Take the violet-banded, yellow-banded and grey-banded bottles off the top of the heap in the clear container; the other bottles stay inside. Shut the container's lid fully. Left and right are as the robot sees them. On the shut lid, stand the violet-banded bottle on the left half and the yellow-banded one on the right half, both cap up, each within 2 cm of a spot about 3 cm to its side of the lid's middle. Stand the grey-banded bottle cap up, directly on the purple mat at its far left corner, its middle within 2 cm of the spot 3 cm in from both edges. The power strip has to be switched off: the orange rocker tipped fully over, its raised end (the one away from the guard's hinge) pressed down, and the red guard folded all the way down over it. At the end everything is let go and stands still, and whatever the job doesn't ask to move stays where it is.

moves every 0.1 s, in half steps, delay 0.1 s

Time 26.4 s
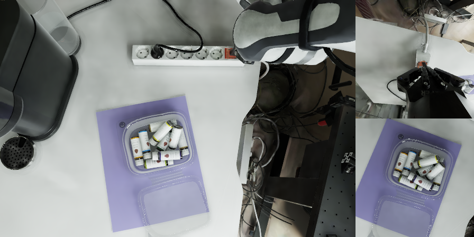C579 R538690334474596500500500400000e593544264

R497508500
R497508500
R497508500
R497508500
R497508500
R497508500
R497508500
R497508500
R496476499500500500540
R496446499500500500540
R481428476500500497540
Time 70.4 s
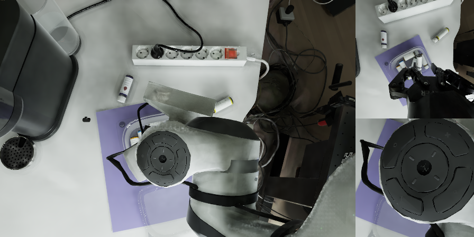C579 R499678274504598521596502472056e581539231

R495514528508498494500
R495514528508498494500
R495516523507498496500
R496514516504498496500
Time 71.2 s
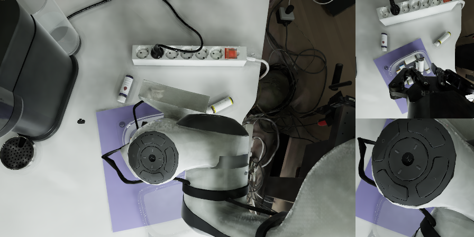C579 R498681278507597525596500473056e578542232

R506494497
R506494497
R506494497
R506494497
R506494497
R506494497
R506494497
R506496497
R506498497
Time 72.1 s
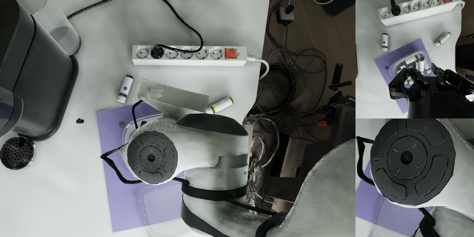C579 R498680278507597525596500473056e578541232

R506500497
R504500499
hold
hold
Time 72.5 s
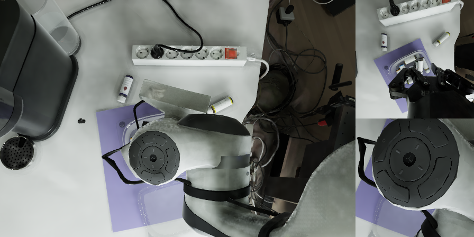C579 R499680278507597525596500473056e579541232

hold
hold
R496520499496492501478
R496534499493484501478
R494542497492480503478
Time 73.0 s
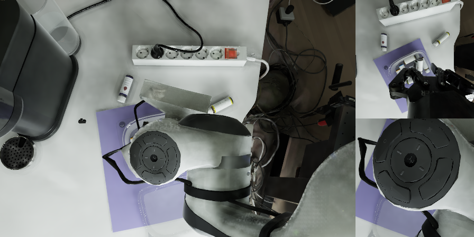C579 R499680278507597524596499474048e579541232

R493548499492484503494
R490550502494490503500
R487548502496494501500
R486544500
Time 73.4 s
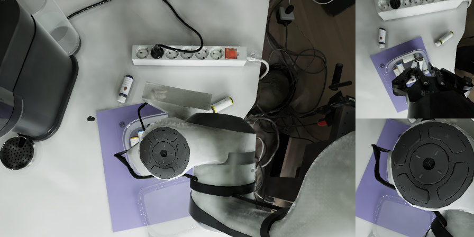C579 R500684277505597522598499479034e578542234

R486542500
R484540502
R483540503
R484536504
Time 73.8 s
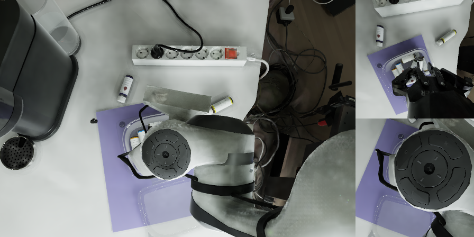C579 R500687277505598522598500480034e577543234

R486532506
R487530507
R487526507
R487524507
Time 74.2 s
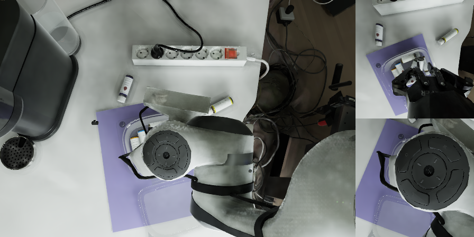C579 R500689277504598521598500481034e576544235

R489518506
R492510500
R493502496
R494494494
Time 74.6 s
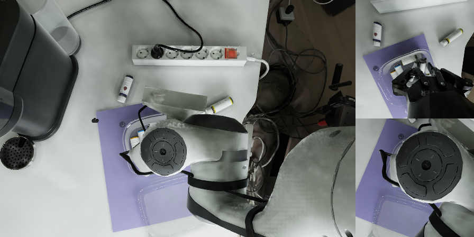C579 R499692278505598521598499481034e574547236

R499492493
R501494496
R501494499
R501494499
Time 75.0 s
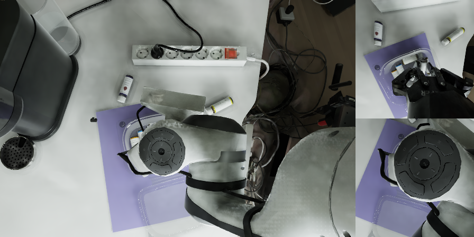C579 R498692278504598521598500481034e573547236

R501494499
R501494499
R501494499
R501494499
R503494500500500500466
R504494499500500500466
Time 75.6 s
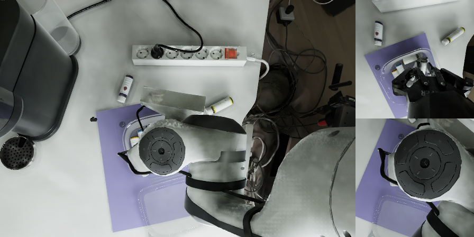C579 R498692278504598521598500481034e573547236

R504496499500500500467
R504498499500500500477
R507498499500500500477
R507500499500500500477
R507498499
R504498499
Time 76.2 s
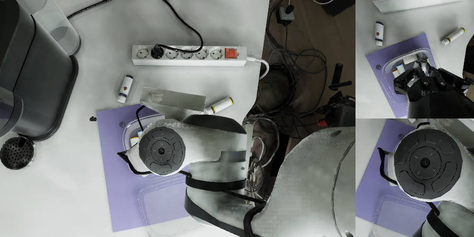C579 R498692278504598521598500481023e574547236

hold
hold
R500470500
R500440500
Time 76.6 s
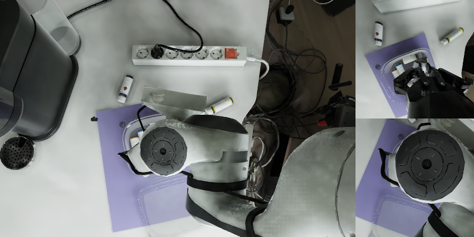C579 R498691277504598521598500481023e575546235

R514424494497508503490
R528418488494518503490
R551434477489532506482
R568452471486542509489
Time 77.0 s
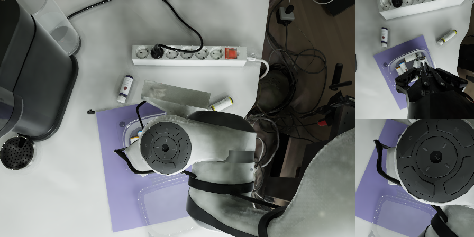C579 R499682277502598519597502477007e580541234

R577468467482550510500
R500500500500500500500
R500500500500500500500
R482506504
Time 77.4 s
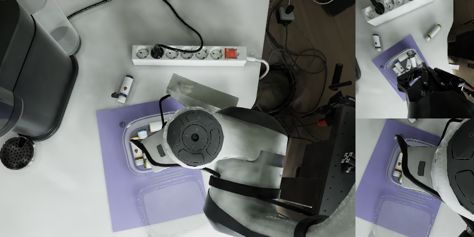C579 R507676273501599513593503464000e588534233

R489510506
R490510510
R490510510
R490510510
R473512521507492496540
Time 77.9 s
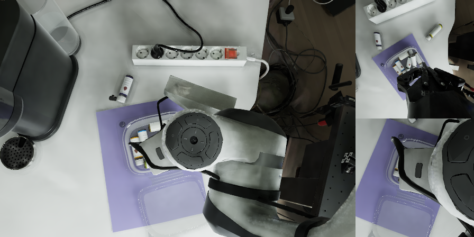C579 R506676272501599513594503465000e588535233

R461512529510486493540
R452514534511480491540
R451514533511480491540
R459520530508482491529
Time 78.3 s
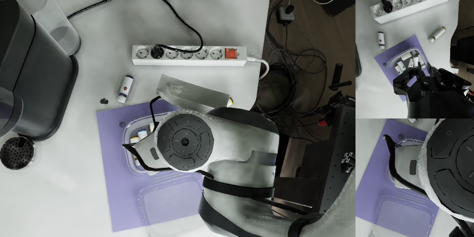C579 R503676275501599516596503471033e586536234

R468524524508486491516
R476526521507488493500
R478526520507490493500
R479524519506490494500
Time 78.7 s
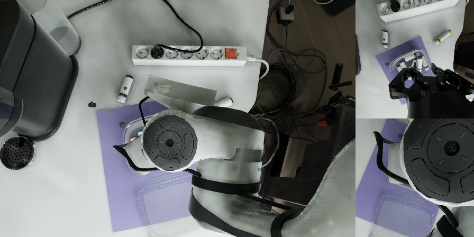C579 R499679277502598518597502476056e582539235

R479524519506490494500
R480520517506490494500
R483516514506492494500
R485510513504494496500
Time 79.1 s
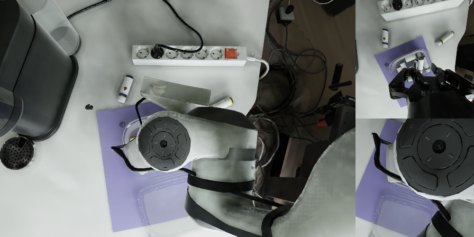C579 R498681278503598519598501478056e580540235

R487508513504494496500
R489506511504496496500
R490506510504496496500
R492506509
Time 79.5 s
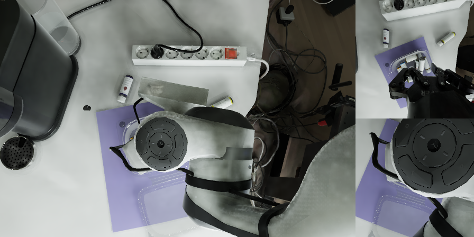C579 R497681278503598520598501480056e579541235

R493506507
R496504504
hold
hold
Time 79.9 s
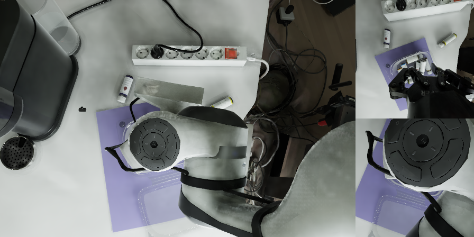C579 R496682279505598521598500481056e578542236

R501498499
R503496497
R503496497
R504496499
R504496499
R503496497
R503496497
R504496499
R508512494497500503479
R513526490494498503479
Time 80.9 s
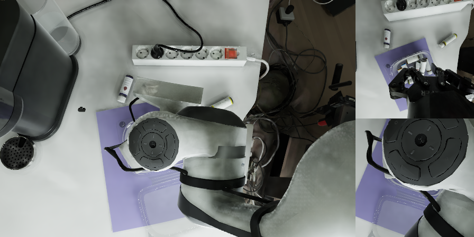C579 R496682279505598521598499481056e578543236

R513534487494498503479
R508538489494498503495
R504540493496498504500
R499540496496498504500
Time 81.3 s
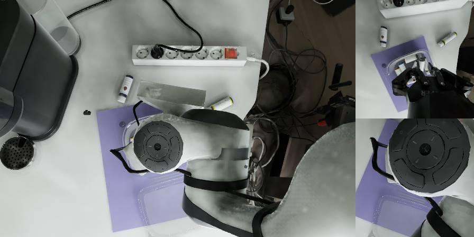C579 R498685278505598520598499482035e577543236

R496538499496500504500
R497536500
R496536501
R493534501
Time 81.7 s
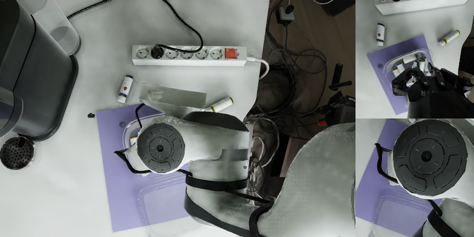C579 R499688278505598520598498482035e576545236

R492528500
R492522500
R490518502
R490514502
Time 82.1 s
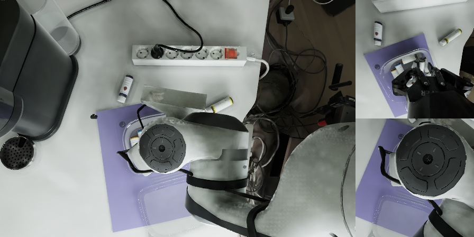C579 R499691278505598520598498482035e575546236

R490514502
R490514502
R492514503
R493510501
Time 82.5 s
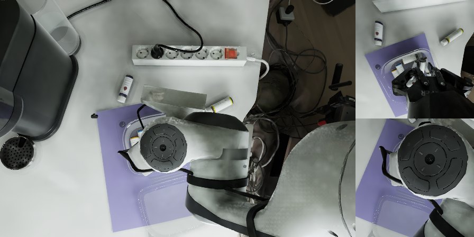C579 R499691278504598519598499482035e575546237

R494506500
R496502499
R496498499
hold
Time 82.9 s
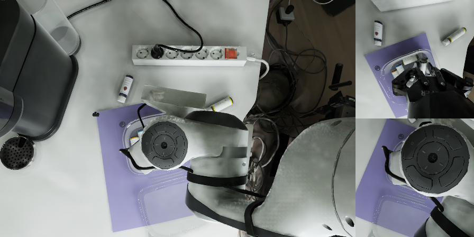C579 R498693278503598519598500482035e574547238

hold
hold
hold
hold
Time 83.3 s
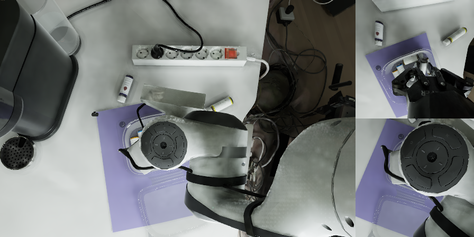C579 R498692278503598519598500482035e574547238

R501500499500498500465
R501500499500498500465
R501500499500498500466
R501500499500498500477
